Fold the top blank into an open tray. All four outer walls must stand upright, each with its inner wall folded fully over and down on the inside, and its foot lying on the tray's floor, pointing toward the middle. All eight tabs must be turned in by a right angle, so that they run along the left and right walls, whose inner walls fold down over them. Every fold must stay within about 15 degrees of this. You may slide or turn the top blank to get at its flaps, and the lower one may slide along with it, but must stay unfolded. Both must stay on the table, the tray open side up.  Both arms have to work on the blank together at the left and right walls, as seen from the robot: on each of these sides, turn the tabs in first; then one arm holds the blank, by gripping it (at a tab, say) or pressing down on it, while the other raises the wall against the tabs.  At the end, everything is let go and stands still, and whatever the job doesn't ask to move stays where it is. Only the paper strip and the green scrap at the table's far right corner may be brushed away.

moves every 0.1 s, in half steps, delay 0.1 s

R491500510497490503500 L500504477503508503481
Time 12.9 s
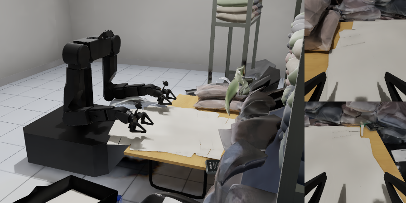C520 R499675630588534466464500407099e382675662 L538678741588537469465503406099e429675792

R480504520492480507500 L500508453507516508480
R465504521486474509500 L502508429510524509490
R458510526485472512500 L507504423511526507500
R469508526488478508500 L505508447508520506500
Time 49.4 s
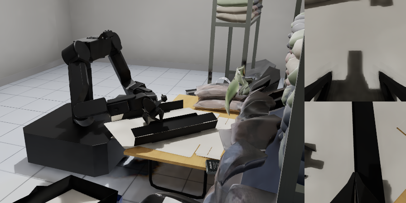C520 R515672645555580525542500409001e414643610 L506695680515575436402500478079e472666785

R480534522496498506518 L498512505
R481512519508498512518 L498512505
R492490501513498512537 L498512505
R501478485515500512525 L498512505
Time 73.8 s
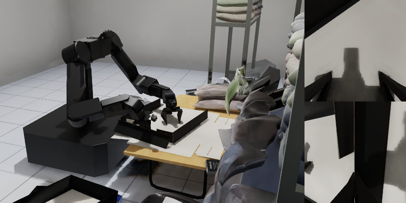C520 R499684639543588519448542425001e408644609 L534695687515578439403500477079e488654783

R507452502495500504500 L494510502
R518438515489498506500 L495510504
R540436541480494505500 L495510504
R550446557477494508500 L496510506
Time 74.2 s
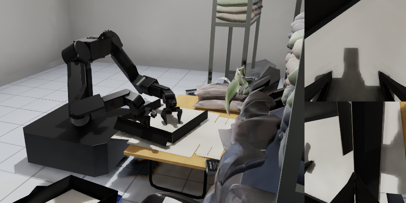C520 R498677638537592513443534425001e414639607 L534695686514578439403500478079e488654783

R558470575476494511500 L496510506
R562488580474494511500 L496510506
R542502553484494508500 L495510504
R536512540482494510500 L496510506
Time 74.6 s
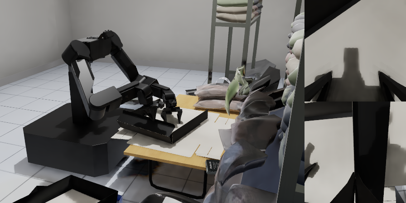C520 R506673649529596499442516420001e436630610 L534695686514578439403500478079e488654783

R527526535476498517500e594456543 L495510504
R535528539476496515500 L496510506
R528522530481496511500 L495510504
R516504515492500503518 L496510506
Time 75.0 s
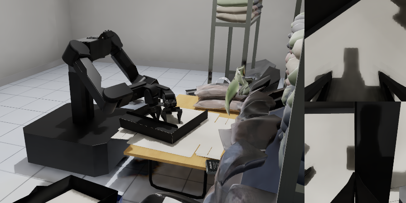C520 R509678655519597486442500418001e450625616 L534695686514578439403500478079e488654783

R515480512504498494518 L495510504
R508458504512498487538 L496510506
R495448493516498486526e468486463 L495510504
R473470467517498488526e435502449 L495510504
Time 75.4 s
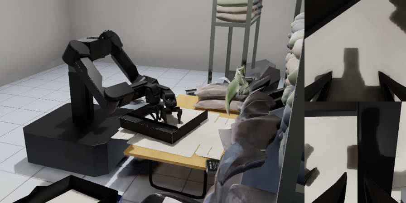C520 R510676655521597489442503419035e449624616 L534695686514578439403500478079e488654783

R466482453514498486514 L496510506
R463496456513500489508 L496510506
R476530481511498494500 L496510506
R495552504507498495500 L496510506
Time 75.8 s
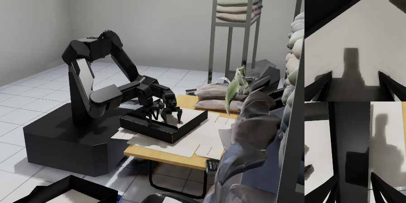C520 R504674645529596496443514419054e434627607 L534695686514578439403500478079e488654783

R498550513506500500500 L496510506
R503544514499500504488 L496510506
R511536513492498503488 L496510506
R508538512484498503476 L496510506
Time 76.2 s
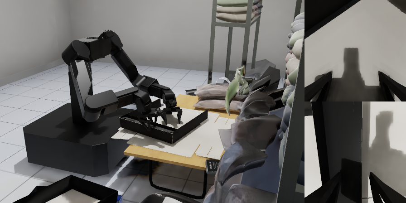C520 R503683643529596497442515420045e429633608 L534695686514578439403500478079e488654783

R500538511480498505483 L496510506
R497526510479498501476e520514520 L496510506
R499512504480496499486e514512516 L495510504
R498508513492496501484 L496502506
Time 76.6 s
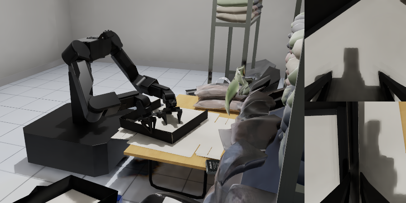C520 R503688641529594482441503419012e432635611 L534695686514578439403500478079e488654783

R497510516499496503493 L496496506
R496510512 L498488505
R494510508 L499482503
R494510508 L499478503
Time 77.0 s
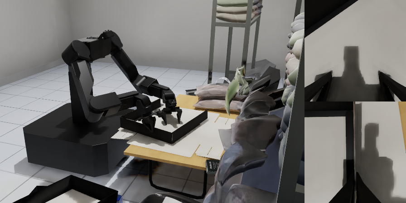C520 R503688642530593481442502419003e433635612 L533695687514579441403500478079e488655783

R494510508 L500472500
R496510508 L502466499
R496508508e497514510 L506464498495500498500
R496508508e497514510 L508464497492500496500
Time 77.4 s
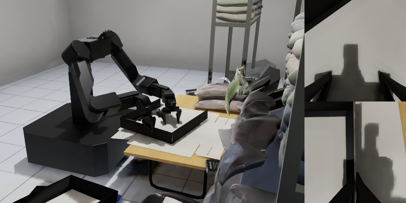C520 R503688642530593480442501418003e433636612 L532695687512581443402499478079e488655783

R497510510 L511464496492500496500
R499508509 L512466498492500496500
R499510509 L512466498492500494500
R499510509 L514466497492498494500
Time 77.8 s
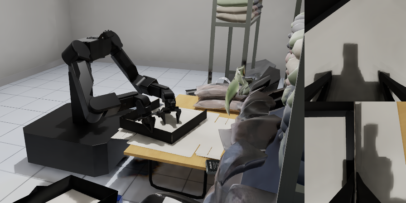C520 R502688641530593480442501418003e432636612 L531695687512581443402499478079e488655783

R497510510 L515466499492498496500
R497510510 L512472498494500496500
R497510510 L513480500
R497510510 L511486500
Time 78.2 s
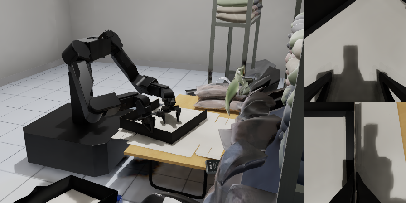C520 R502688641530593480442501418003e432636612 L531693687512580441402499479079e488655784

R497508510 L508490499
R497510510 L506492500
R499508509 L504494499
R499510509 L504494499
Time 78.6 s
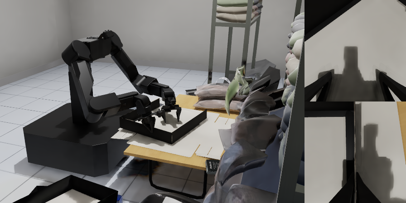C520 R502688641530593480442501418003e432636612 L532692687513579440402500479079e488654784

R499510509 L502496499
R497508510
R497510510
R499510509
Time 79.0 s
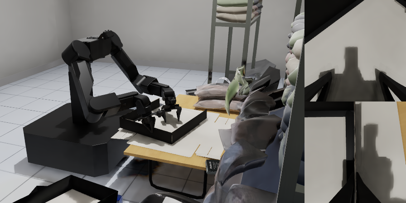C520 R502688641530593480442501418003e432636612 L532691687513579440402500479079e488654784

R499508509
R497500510 L500478500500500500460
R499488509 L501458502501500502460
R510484503501494502498 L510440503497492503460
R523482498499486498498 L515438507498482505460
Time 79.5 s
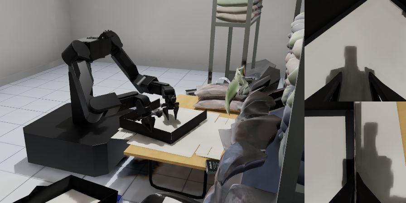C520 R502688642529594480442500418003e432636612 L533687688513580441403499477036e489654784

R536484489501482497498 L513458512499478509471
R548484474499480498498 L511474513499476509489
R553486464497480497498 L507486513500476513500
R557486456497480497498 L504490511500476513500
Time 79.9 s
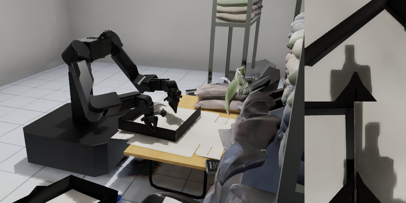C520 R507688643530594487458501409003e433634611 L538678693520582446408495460000e489654785

R553486458497482497498 L500494506501476515500
R552486460495486498498 L498496505501476515500
R544494467497488497498 L499494503500478513500
R539500471497490497498 L500496506500478511500e501500497
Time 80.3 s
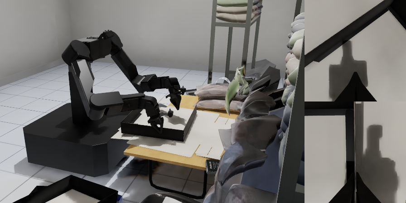C520 R516688640533594492473501404003e435631609 L542675697523584451419489443000e488655783

R527504480 L499498503500482511500e506494500
R515508484 L494500502503488508500
R509504490498502501528 L501498504502490506500
R506500494499502503528 L500496500502492506500
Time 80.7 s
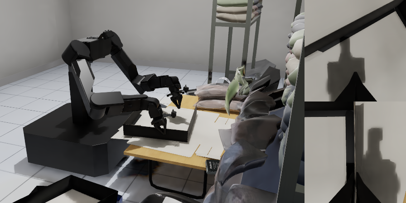C520 R519688636535593492476501403006e435629609 L543674699524586455429484432000e488654783

R506472498498502501520 L511498500501494504500e521480505
R507440508 L522496503500496500500e527474511
R514414510500494494500 L529504511505498502500
R520396501499494492500e505466483 L533516516505494507500
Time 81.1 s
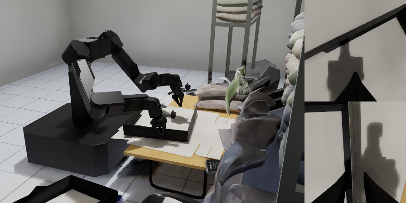C520 R518686637531595493474501403029e436629609 L547671700525586455432483429000e491651784

R521412505499486490540 L539520514505492507500
R525428523499472485540 L546514516504492505500e529468504
R524448532501466485536 L552510520503490508500e534462505
R523462530501466485517 L555512529508492506500
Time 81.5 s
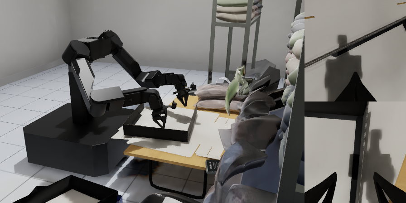C520 R519676641534594498488502401068e436625606 L555671702525586456436481426000e496647784

R519476529500466487507 L551518524505490509500
R518478527500466487500 L550520520505490509500
R519478525500466487500 L552516520503490508500
R521478522500466487500 L551512518503490508500
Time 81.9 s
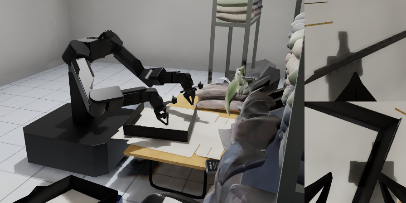C520 R522674649541591511515505401079e435624606 L566671707526588460441482422000e501641784

R522482520498468488500 L552512520503490508500e528464488
R519486519498468488500 L553510517501490508500e528460488
R521486522498466488500 L552516520505492507500
R521486522499466490500 L549522523505490509500
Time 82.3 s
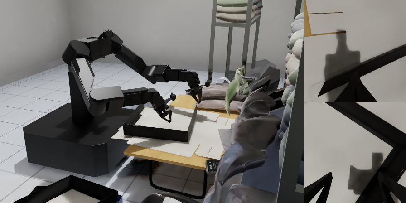C520 R524673657543587524540505409079e436622605 L577669710527588461446480419000e506634782

R524484525499466490500 L541538519506490511500
R525484529498468488500 L533544509503492509500
R525514529499474490500 L514554497503496509500
R521544522495480493500 L499560496503498508500
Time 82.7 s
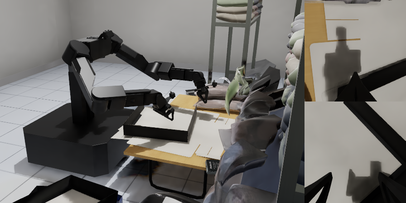C520 R525674662542583536561503421079e439621606 L587672715527589463451480415000e510628779

R515548507495488498500 L492550494503500508500
R510550503496494499500e509526520 L489546493503502508500
R507552502e505530520 L488542489
R505550507 L488538489
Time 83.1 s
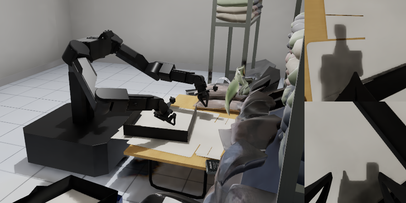C520 R527684664540583537567501426079e442623609 L588678716526589464452479415000e510627777

R510522503 L487530488
R513514500 L487532488
R510516505 L487530488
R507520508 L488532489
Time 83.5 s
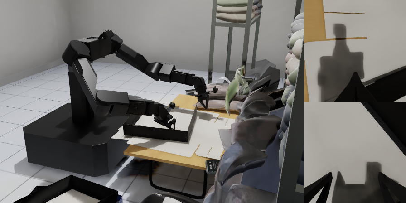C520 R527690663541583538566501425079e442626611 L588681716526589463452479415000e510627776

R505516509 L488528489
R506512506 L488526489
R507510508 L488520489
R505512509 L488518489
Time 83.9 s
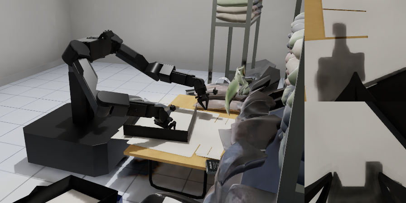C520 R528694663541583538566502425079e442628612 L588683716526590464452479415000e510627775

R503512509 L490516489
R505510509 L490516489
R505508507 L488516489
R503508508 L490510491
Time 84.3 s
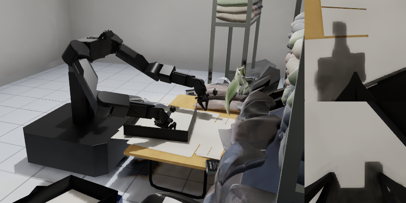C520 R528695663542582538566501425079e443628613 L587684715525590464452479415000e510627774

R503508508 L494506496
R501508508 L497506499
R501508508 L497506499
R501506508 L498504501
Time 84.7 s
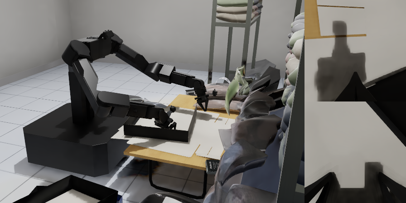C520 R528695663542582538566501425079e443628613 L587685714524590464452479415000e510627774

R500506506 L498502501
R500506506
R500506506
R500506506
R500506506
R500506506
R500506506
R500508506 L480500522499498498500
R500508506 L458500543
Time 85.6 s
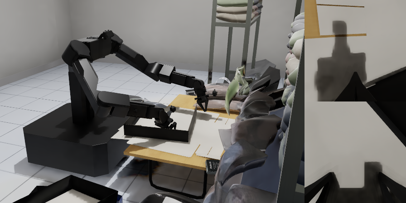C520 R528695664542582538566500425079e443628613 L586685714524590465452479415000e509629775

R500510506 L445502560499500498500
R500510506 L470494547
R499510504 L465478515495496493500
R499510504 L445478500496494495500
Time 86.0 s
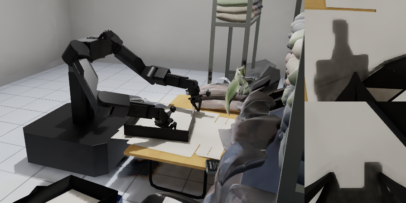C520 R528695664543582538566500425079e443628613 L577687723524591467455480413000e502638787

R499510504 L427488498496498495500
R499510504 L436496493499496496500
R498510505 L443488476499494496500
R498510505 L451482464498496494500
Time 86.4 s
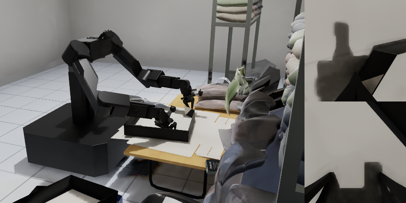C520 R528695664543582538566500425079e443628613 L564687722526591467459480411000e496645791

R498510505 L447488451
R498510505 L443494446497500499500
R498510505 L433498462
R498510505 L429496479
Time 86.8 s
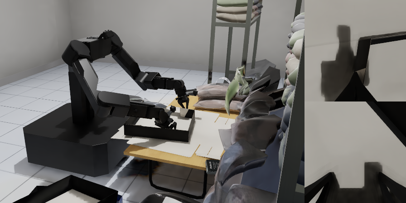C520 R528695664543582538566500425079e443628613 L555685715528590468462480410000e491650790

R498510505 L433494513
R498510505 L439490537
R498510505 L450488556e476496575
R498510505 L451486560e478490576
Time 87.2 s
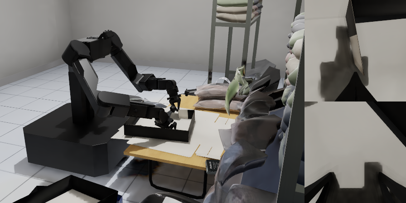C520 R528695664543582538566500425079e443628613 L542685717527590467462478410000e485654794

R498510505 L442482551500502494500
R498510505 L436484540498502494500
R498510505 L433484539498500494500
R498510505 L440476540499498492500e473488556
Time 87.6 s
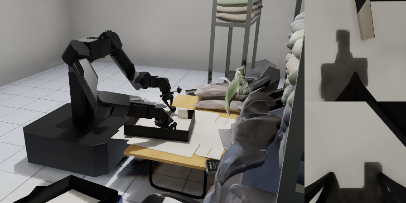C520 R528695664543582538566500425079e443628613 L530684726528590467462479410000e479654806

R498510505 L439474537497498492500e478484557
R498510505 L436476535499502492500
R498510505 L429482532
R498510505 L429482534498500494500
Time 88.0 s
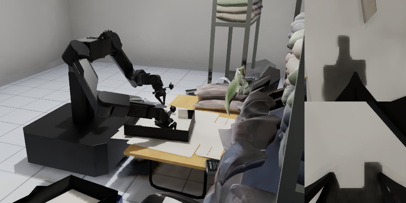C520 R528695664543582538566500425079e443628613 L519680733532589466464479409000e474652816

R498510505 L434478534497500492500
R498510505 L429480534498500494500e472482546
R498510505 L433480532498500494500e477480544
R498510505 L430484531500502494500
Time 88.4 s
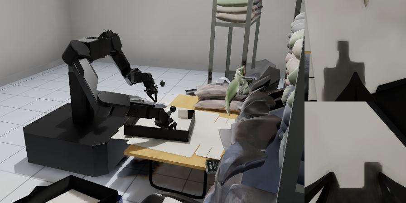C520 R528695664543582538566500425079e443628613 L506678739535587466465478409000e467652823

R498510505 L425490529
R499510504 L421494524
R498510505 L427496522
R498510505 L427500522
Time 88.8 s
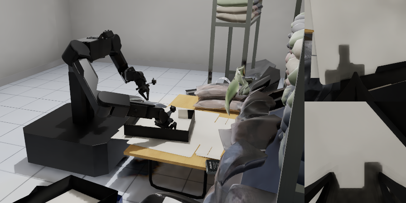C520 R528695664543582538566500425079e443628613 L492677744537586466465479409000e459650829

R498510505 L425506522
R498510505 L446530515
R498510505 L467554508
R498510505 L480558509
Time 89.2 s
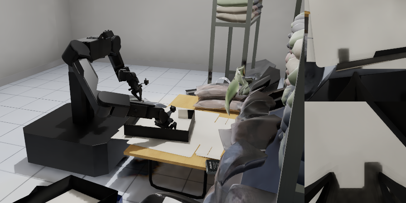C520 R528695664543582538566500425079e443628613 L481680746538585464463478410000e451651833

R498510505 L524538508507498502500
R498510505 L564512501
R499510504 L582496496500494494500e523506488
R498510505 L579494483500494494500e524518472
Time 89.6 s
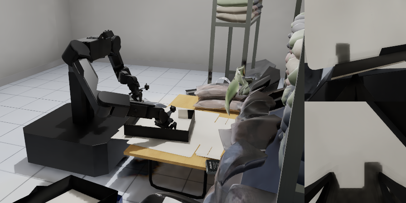C520 R529695664543582538566500425079e443628613 L483686746535587465462479410000e451651833

R498510505 L566502466
R498510505 L569498456498496494500
R498510505 L555500451
R498510505 L541504441
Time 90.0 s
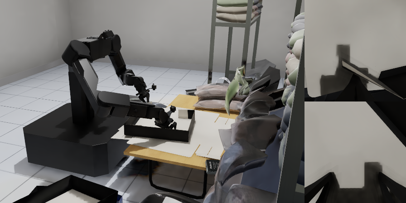C520 R529695664543582538566500425079e443628613 L495686740537586465464479409000e457655826

R498510505 L533500444
R498510505 L535500449
R498510505 L540504452
R498510505 L556502448
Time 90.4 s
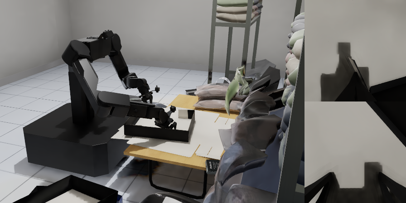C520 R529695664543582538566500425079e443628613 L500686729536586465464478409000e464659815

R498510505 L566500458
R498510505 L574502499506496504500
R498510505 L576502528507494513500
R498510505 L581494543507492508500
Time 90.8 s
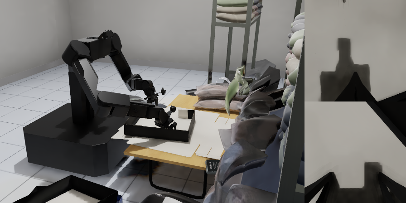C520 R529695664543582538566500425079e443628613 L509687722532588465463477410000e471659808

R498510505 L587494554509490507540
R498510505 L584496551508490512540
R498510505 L589496553508490512540e550450520
R498510505 L565494540506492504540e541456519
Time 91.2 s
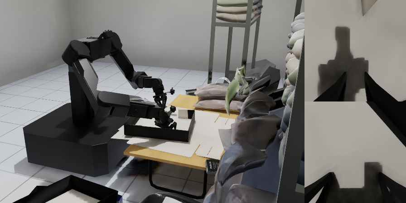C520 R529695664543582538566500425079e443628613 L521687729522592468467476409036e478653810

R498510505 L570494547509492501540
R498510505 L558502539507496513540
R498510505 L577502549507492514526
R498510505 L569492544506490504511e537454514
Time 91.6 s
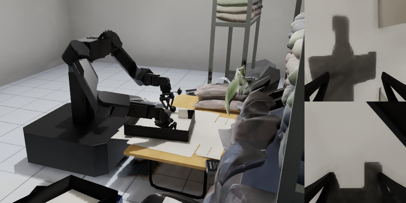C520 R529695664543582538566500425079e443628613 L530687734515595472469477408093e484647812

R498510505 L565496545506488504500e536454513
R498510505 L555504542510496509500
R498510505 L557510541508494510500
R499510504 L541506532506492504500
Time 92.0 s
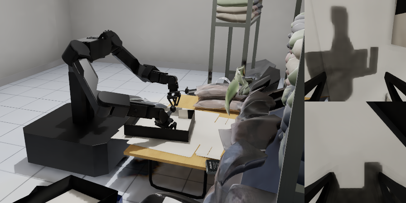C520 R529695664543582538566500425079e443628613 L541686740511596474474478406099e490640813

R498510505 L524516525505494502500e515476505
R498510505 L516522515e513478506
R498510505 L518522521506498498500
R498510505 L515518518
